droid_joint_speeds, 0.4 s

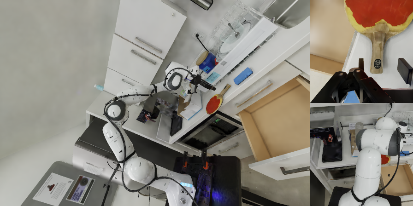R joints 1 34 -23 -106 18 140 22, 616 -219 105, 4 -2 -100, 81 59 2, 56. Camera -15 -772 544, 50 85 -15, 30 -34 -89

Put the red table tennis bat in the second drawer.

[-0.01, -0.01, 0.00, -0.02, 0.00, 0.02, -0.01, 0.36]
